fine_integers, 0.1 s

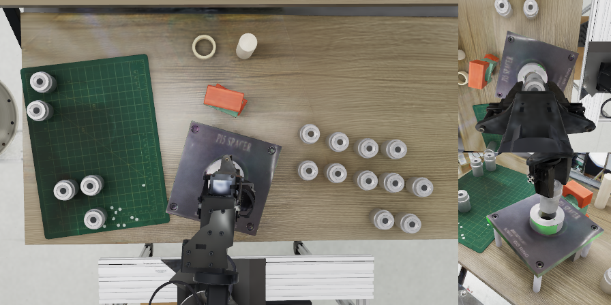R 228 -32 178, 1 -15 -99, -100 0 -1, 29. Camera 311 2 866, -5 -5 -100, -1 -100 5
22795,-3185,17752,21471,-21561,1712,2939

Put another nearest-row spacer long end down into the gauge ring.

22958,-2909,17500,21413,-21566,1771,0
